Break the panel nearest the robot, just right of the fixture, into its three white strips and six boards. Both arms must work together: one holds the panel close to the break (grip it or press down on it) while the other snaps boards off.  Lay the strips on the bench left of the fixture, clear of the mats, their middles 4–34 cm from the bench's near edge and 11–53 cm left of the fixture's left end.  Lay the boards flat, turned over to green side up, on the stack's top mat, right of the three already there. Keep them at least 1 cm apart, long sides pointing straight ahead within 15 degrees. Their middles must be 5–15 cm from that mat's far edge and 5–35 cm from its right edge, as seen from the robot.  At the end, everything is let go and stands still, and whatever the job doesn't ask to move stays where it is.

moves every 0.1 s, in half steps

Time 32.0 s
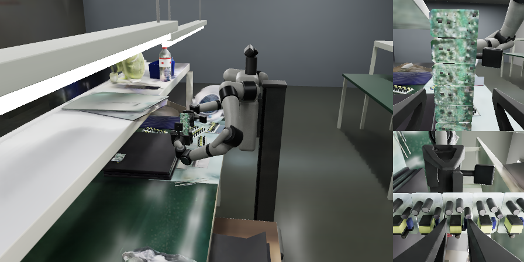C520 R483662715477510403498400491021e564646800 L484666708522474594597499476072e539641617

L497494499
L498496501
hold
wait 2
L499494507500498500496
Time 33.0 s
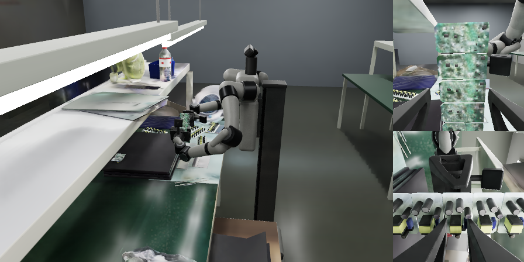C520 R483662716477510403498400491021e564646800 L482662712521473594598502479063e538642618

L509498522
L506504513
L506502508
L507504505499500498460
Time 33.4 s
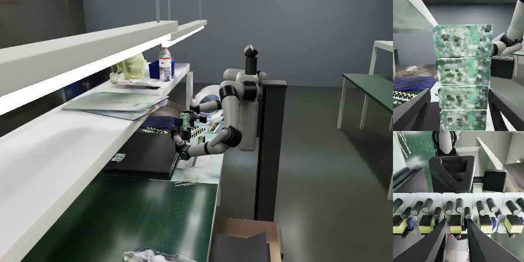C520 R483662716477510403498400491021e564646800 L482661714521473594598502479063e538642618

L507504505499500498460
L504506503500500496460
L504506503500500496460
L503506501501500497460
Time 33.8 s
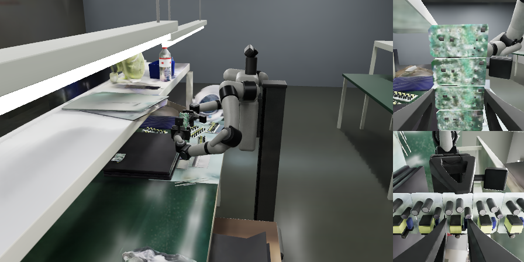C520 R482662716477510403498401490021e564646800 L483661714521474594598502479053e538642618

L503506501
L504502503
L504500503
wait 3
L501504502
hold
L504500503
R501500497500500500514 L504500503
R501500497500500500505 L504502503
L503504501
hold
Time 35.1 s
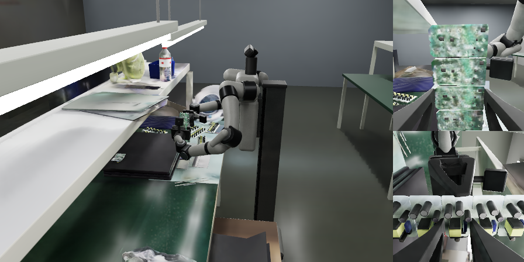C520 R482662716477510403498400490026e564646800 L483661715521473594598501479053e538642618

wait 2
R502502508
R503500514
R507500532
R512498550
R517496583502500499508e533484521 L496506504486500503490
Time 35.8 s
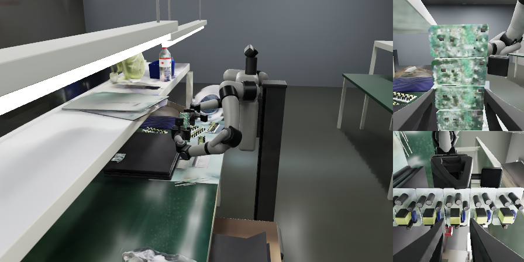C520 R484662720477509403498400491026e565644802 L483661715521473594598501479053e538642618

R525494604502500499508e542486521 L492510511473500504490
R525502617502504490517 L486516521449498510490
R527506616501504479513 L479514529432498516490
R504516606507512456512 L475518530418498519490
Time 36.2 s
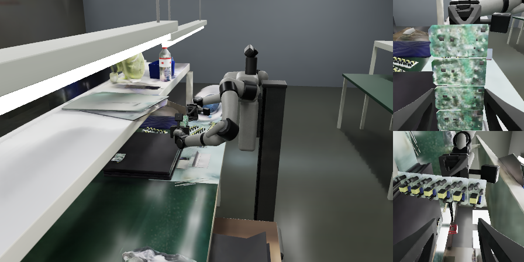C520 R488660744476511404488401492044e572635809 L481669719519515597598497481053e532631615

R486520588510520439506e490398543 L472520530414498521490
R473528572514522426509e478392531 L473516531416500520490
R463528570515526419506 L471514537418500519490
R462522566517524418509 L472508543419500521490
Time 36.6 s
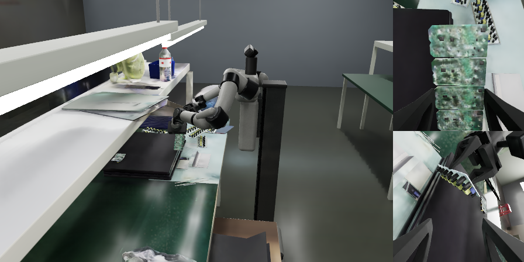C520 R486667755473528408441420493053e568618815 L476677722515566573599495484053e522620618

R456512569516524420506 L472504547419502522490
R457512566514526421509 L468508547428502521490
R464518563513526420506 L464514545433502518490
R462526550511522428508 L464528545454502512490
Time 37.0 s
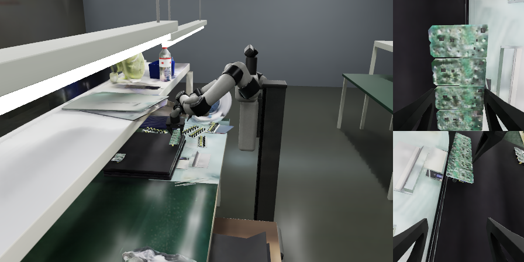C520 R477672769481553418404474505063e564608815 L470683730504597524599499487053e503614644

R456530533507518438506 L464538549477502507490
R450546489503512461500 L464552536491500504490e489528564
R444556463501506479500 L470560529
R454550458501500493500 L481546525
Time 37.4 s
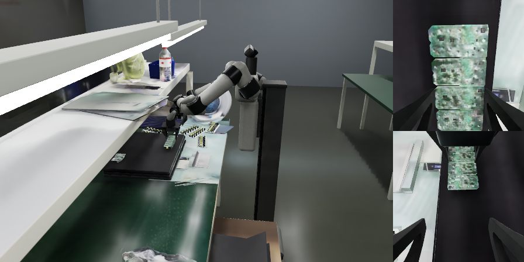C520 R468682767490558419401501512067e556616812 L462694735501599515599501488053e500617658

R464534469 L488530521
R479512490 L496510515
R491504504 L498500510
R496500509 L498496505
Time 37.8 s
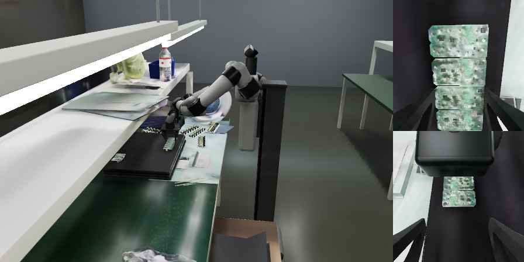C520 R465685763490558419401500512067e553621809 L462697737502599516599500487053e500619660

R496500511 L497496504
R496500511 L499496503
R496500511 L499496503
R499500507 L499498503
R500500504
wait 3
L499502503
L498506501
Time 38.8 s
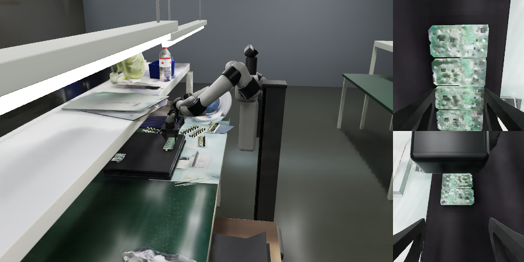C520 R465685764490559420401500512067e553621809 L462697737502599516599501486053e500619661

L498508501
L499512498
L500510500
L500510500
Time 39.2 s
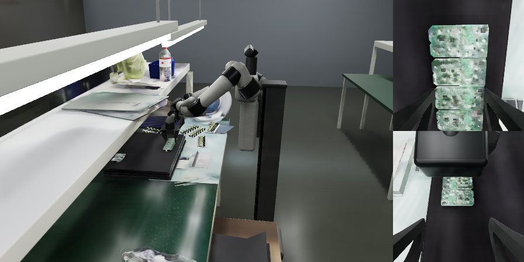C520 R465686764490559420401500512067e553621809 L461698737502599516599500486053e500620661

L500512500
L500500500
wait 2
L501498497
L503498496
L503496496
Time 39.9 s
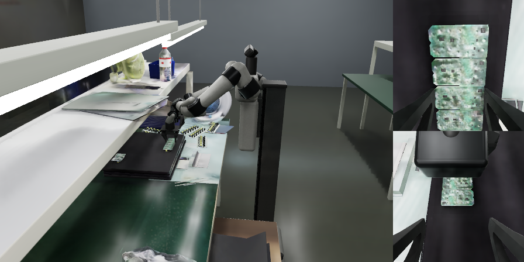C520 R465685764490559420401500512067e553621809 L462698737502599516599500486053e500620661

L504498498
hold
L504500498
L504500498500500500516
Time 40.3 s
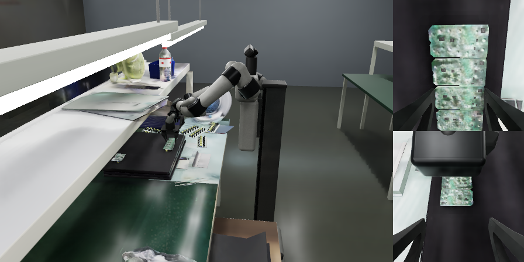C520 R465685764490559420401500512067e553621809 L462698737502599516599500486053e500620661

L504500498500500500516
L502502499500500500515
hold
hold
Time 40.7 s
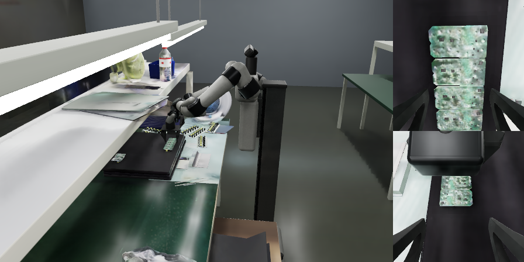C520 R465685764490559420401500512067e553621810 L462697738502599517599500486067e500620660

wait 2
L499500503508500498500
L500500504519500497500
L501502511539498494500
L504506513554498491500
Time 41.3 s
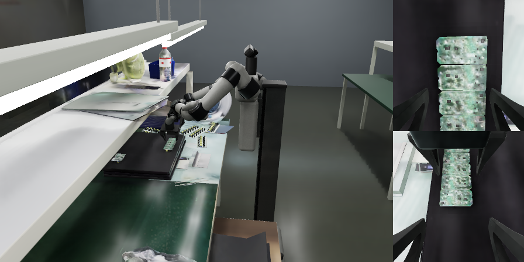C520 R465685764490559420401500512067e553621809 L461696740504593536599501486067e503624653

R500506491 L506512508560498490500
R498512483 L510516506564498488500
R496524464 L510512511561500487500
R492532448 L510512511559500488500
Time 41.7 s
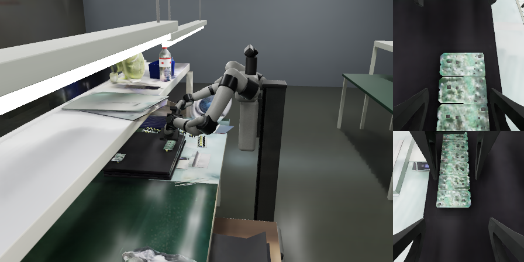C520 R463687762490560421401499512067e552622809 L462696743509568573599501487067e512636642

R495538440 L509510509543500492500
R498544438 L511512504527500491500
R500536451 L505506502513500496500
R499524462 Le510514502
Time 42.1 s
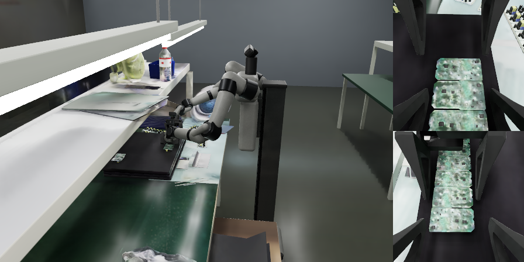C520 R462693753490560420401499512067e550627806 L463698744510554583599499488067e517643641

R500514482
R501510488
R504508491 L507498505
R504508491 L505496506
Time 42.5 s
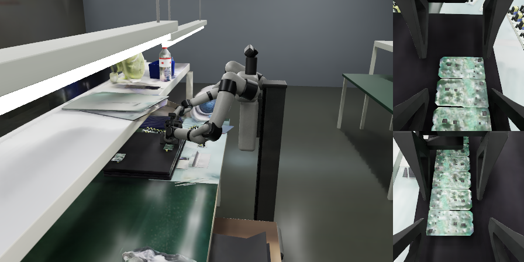C520 R462694752490560420401499512067e549628805 L462698743510554584599499489067e517644641

R504506491 L504498504
R504506491
R503504492
R501502493
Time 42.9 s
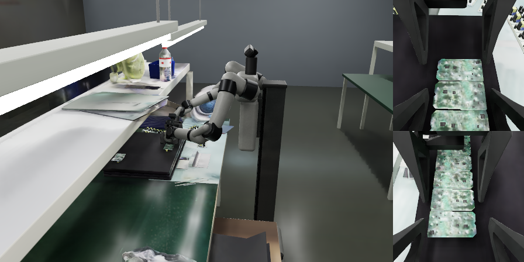C520 R462695751490559420401500512067e549628805 L463698744510554584599500488067e517644641

hold
hold
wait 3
R503506496500500500496 L500500500500502500496
R504512496
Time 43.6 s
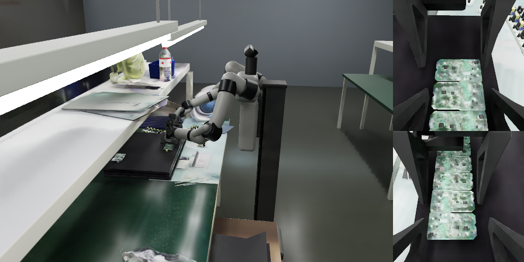C520 R463695751489559420401500513065e549629805 L463698744511554583599499487065e517644641

R508518494 L497502499
R509520496
R506512499
R501506502 L496502497
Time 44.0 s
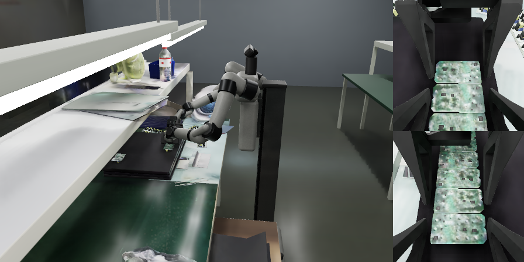C520 R464698750490559420401500513063e550630804 L463698745511554584599500487064e517644641

R499500503500500500460 L498502496502500499460
R497498504500500500460 L499502498502500499460
R499500503500500500460 L500502500500500500460
R500498504500500500460 L500502500499500498460
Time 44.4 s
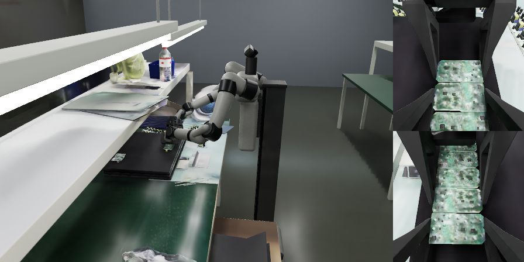C520 R464698749490559420401500513053e550630804 L463698744512553584599500486053e517644641

R499498503500500500460 L500502500499500498460
R500498504512500501490
R500496504524500499490
R501496506531498496490
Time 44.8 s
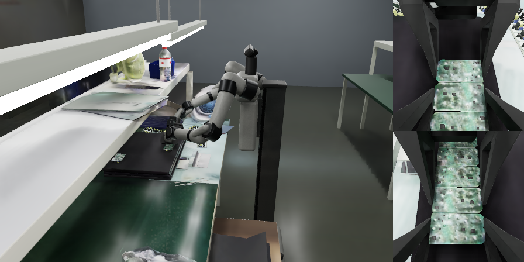C520 R464698750490567426401500513053e549627805 L463698744512553584599499486053e517644641

R501496506531498496490
R501494506528500497490
R501494506526500498490
R496488504513498500490
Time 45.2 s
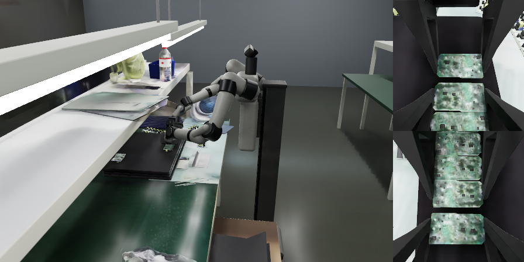C520 R464698751492579439401500513053e547622806 L463698744512553584599499486053e517644641

R495486507
R468474512502502508490
R445462514503502514490
R401454512502502526490 L500498500500500500516
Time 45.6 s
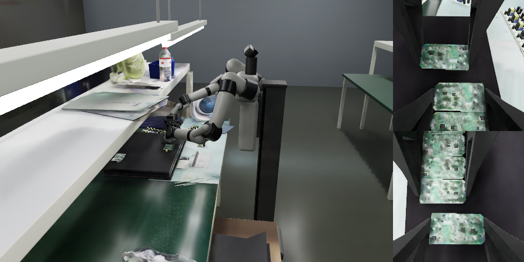C520 R460695753489580441401497514053e546621806 L463698744512553584599499486053e517644641

R375456504499502534490 L500500500500500500516
R366476500499504534490 L500500496500500500515
R368492499499504534490 L500498491
R385504497498502528490 L497498481
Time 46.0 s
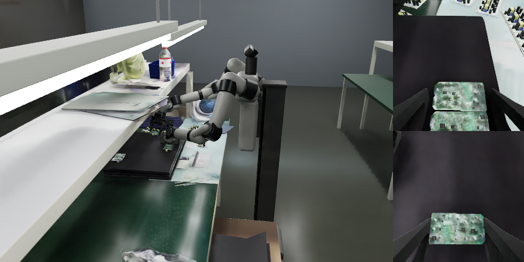C520 R432692757468575442405472516053e534629795 L463698744512553584599499486067e517644641

R404508492497500521490 L496500473
R436516489497500513490 L494498470
R458518487498500505490 L496494470
R475514490 L497494477
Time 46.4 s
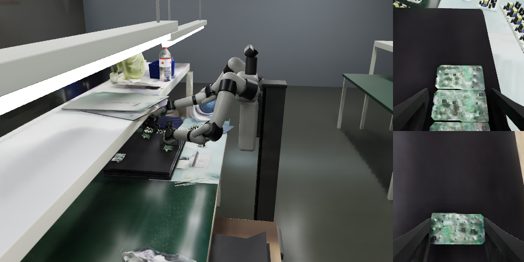C520 R420696757462572442408465517053e525632784 L462698738512554583599499487067e518643638

R483506493 L498496483
R490500494501498502514 L501496493
R496500497500498500507 L501496497
R499498498500500500506
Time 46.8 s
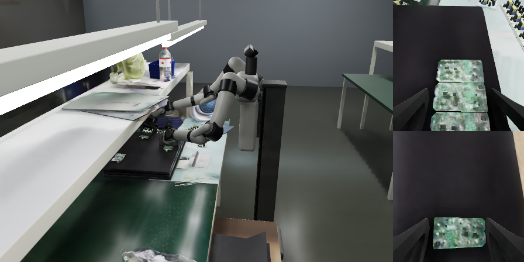C520 R419697756462572442408465517059e522632780 L462698737512554583599499487067e518642637

hold
R499496503
R500500504
R501490506
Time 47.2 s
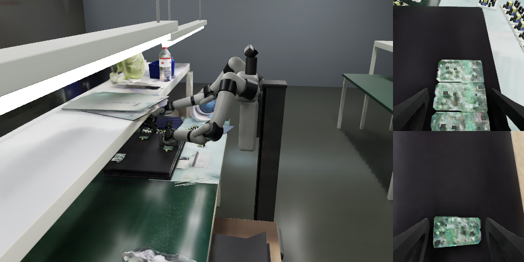C520 R418696756461572442408464517059e522631781 L462698737512554583599499487067e518642637

R504478507
R520464504496498497509
R537460502494498492509
R573474490487496484506
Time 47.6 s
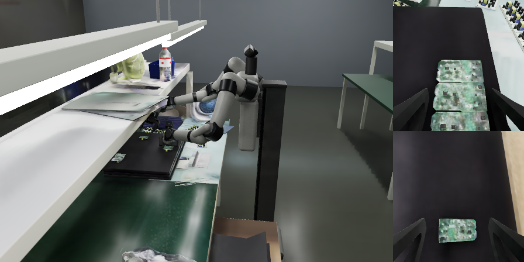C520 R421689755463571440408466517067e527630787 L462698737512554584599499487067e518642637

R603496478481494476500e571514561
R629518467475492468500e577520555
R637524461471492465500
R623524465477492471500
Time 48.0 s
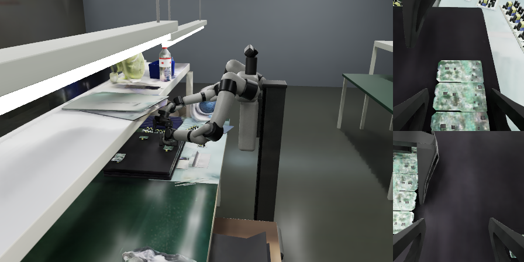C520 R446688747481564425402488515067e541632799 L462698737512554584599499487067e518642637

R612526469481492476500
R583534479489496483500
R561540487495498489500
R535532494
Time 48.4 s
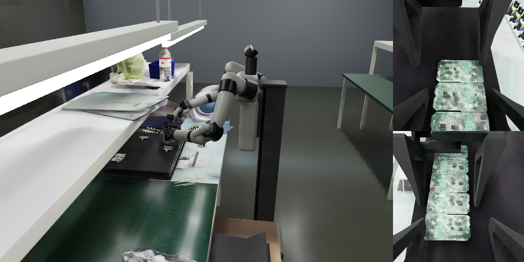C520 R461695743490560421401500512067e549633803 L462698737512554584599499487067e518642637

R521520494
R509506496
R504502496
hold
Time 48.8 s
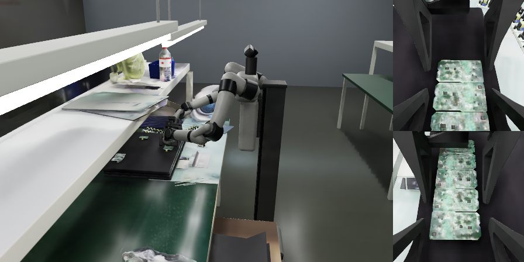C520 R462696743490560421401500513067e550633803 L462698737512554584599499487067e518642637

hold
R503500496
R503500496
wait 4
R500504500500500500496 L500502500500500500495
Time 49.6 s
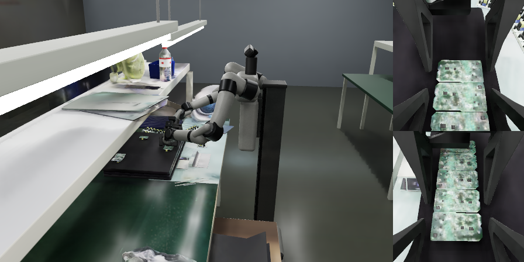C520 R463696743490560420401500512067e550633803 L462698737512554584599499487067e518642637

R501508497 L502502499500502500495
R501510497500502500500
R501512497 L499504498
R501508497
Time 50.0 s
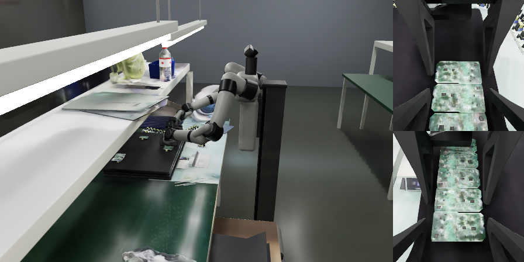C520 R463698742489559420401500513064e550634803 L462698737513553584599499486063e518642637

R499504498
R497502499500500500460 L499504498500500500460
R497502499500500500460 L499504498500500500460
R497500499500500500460 L499504498500500500460
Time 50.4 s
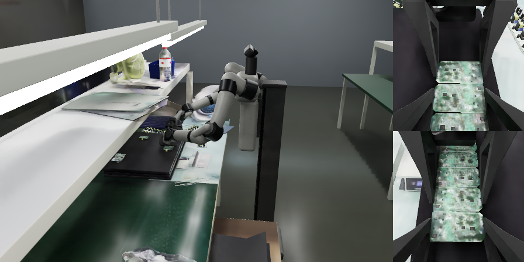C520 R463698742489559420401500514053e550634803 L462698737513553584599499486053e518642637

R498500501500500500460 L499504498500500500460
R500500500500500500460 L499502498500500500460
R499498503513500498490
R500496504523500497490
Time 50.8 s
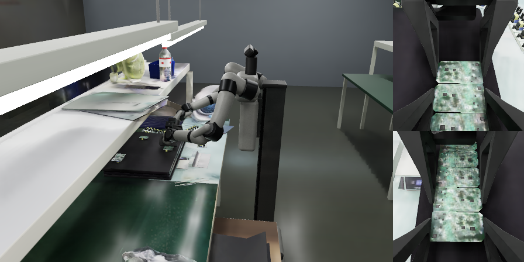C520 R463698742490563423401500514053e550633803 L462698737513553584599499486053e518642637

R502496504530500496490
R501494506530500496490
R503496505530500496490
R501496506525500496490
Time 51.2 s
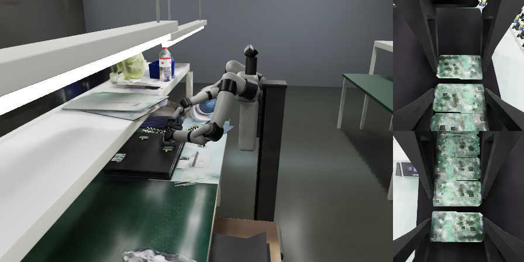C520 R463698744491578437401500514053e547628804 L462698737513553584599499486053e518642637

R497490504513500500490
R493484508
R467472510501500506490
R442460513500502513490
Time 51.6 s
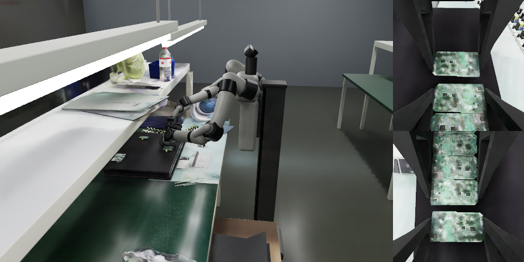C520 R462697744491580440401500514053e546626804 L462698737513553584599499486053e518642637

R401456507498502523490 L502500499500500500516
R374458498497502530490 L503500501500500500516
R364474487497502530490 L501500497500500500514
R364486479497500530490 L501498493
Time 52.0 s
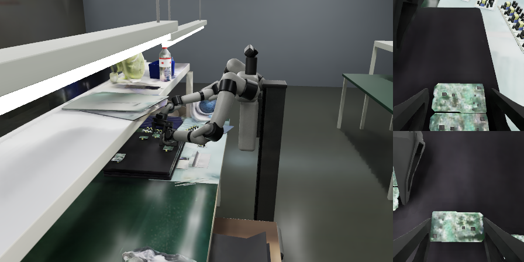C520 R440691746475577441403481516053e537630797 L462698737513553584599499486067e518643637

R384500478496500524490 L498498483
R403506477496500518490 L496496475
R433512482496500511490 L496494473
R456516484496500506490e461504444 L498492474
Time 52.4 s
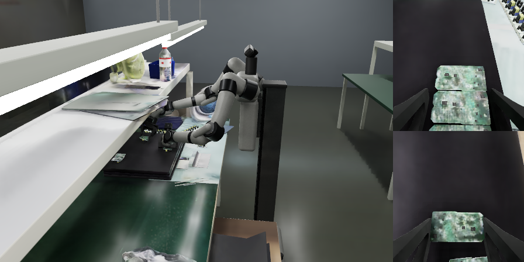C520 R420695744466572440406469517053e524634781 L461699731512554583599499486067e519641634

R473510487e476502461 L500490482
R485508492 L501492488
R495502494500500500514 L501492497
R498500496500500500507 L502492504
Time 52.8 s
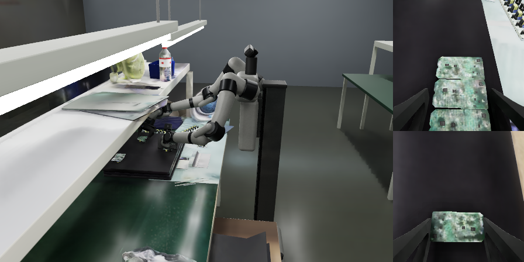C520 R416696743464571439407468517053e520634776 L461699728512554583599499486067e520641633

R498496501500500500506 L502492504
L502492504
L502492504
L502492504
